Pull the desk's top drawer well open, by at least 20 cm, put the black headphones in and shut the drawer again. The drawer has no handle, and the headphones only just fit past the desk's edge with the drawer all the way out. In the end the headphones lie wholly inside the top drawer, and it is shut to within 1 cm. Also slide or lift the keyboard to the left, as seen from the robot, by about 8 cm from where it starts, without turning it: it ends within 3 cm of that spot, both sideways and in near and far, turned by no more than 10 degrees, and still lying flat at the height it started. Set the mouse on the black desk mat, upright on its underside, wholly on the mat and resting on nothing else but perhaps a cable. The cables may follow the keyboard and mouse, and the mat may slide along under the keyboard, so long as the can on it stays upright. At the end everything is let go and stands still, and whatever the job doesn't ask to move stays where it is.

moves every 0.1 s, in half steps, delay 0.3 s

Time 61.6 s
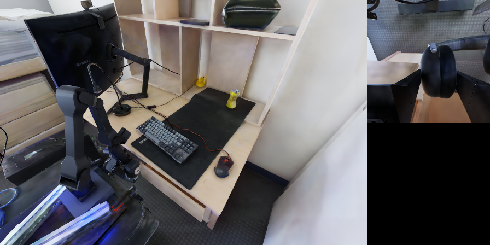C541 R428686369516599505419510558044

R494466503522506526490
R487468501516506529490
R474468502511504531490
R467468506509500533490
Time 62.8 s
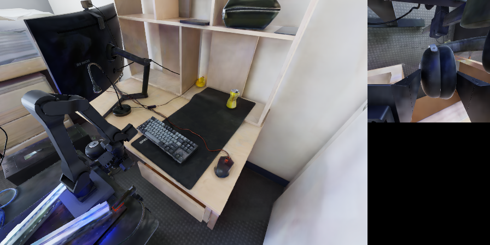C541 R414668370469592522427462557044

R491450508501498501490
R490446510
R493438510506502500490
R493432507507504499490
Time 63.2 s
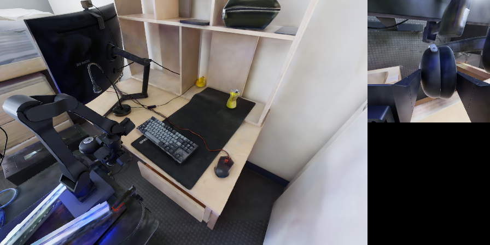C541 R411660371466592519425461554044

R500426503507506496490
R506424497506506494490
R530412488507510487490
R551402478507514482490
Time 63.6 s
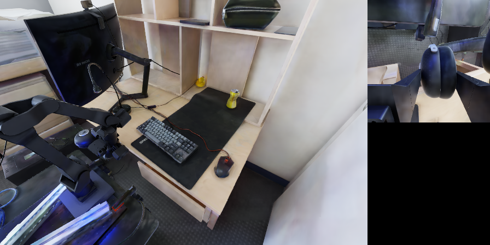C541 R410648372467592523426460554044

R566400456498524477490
R571406435489530474490
R543444456490520484490
R514480486499506496490
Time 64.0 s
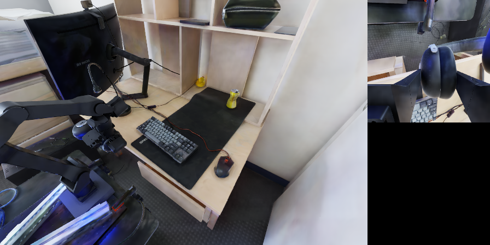C541 R417630369478593529428465559044

hold
hold
R539462482499530490490
R574424465499560482490
